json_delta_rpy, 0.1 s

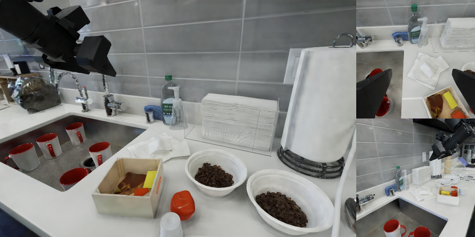R 355 2 296, 77 1 -64, 0 -100 -2, 86. Camera 70 -365 357, 80 44 -41, 46 -88 -5

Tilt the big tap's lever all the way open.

{"arm": {"position": {"x": 16.5, "y": 8.0, "z": -2.4}, "rotation": {"roll": 0.0, "pitch": -0.3, "yaw": 1.4}}}
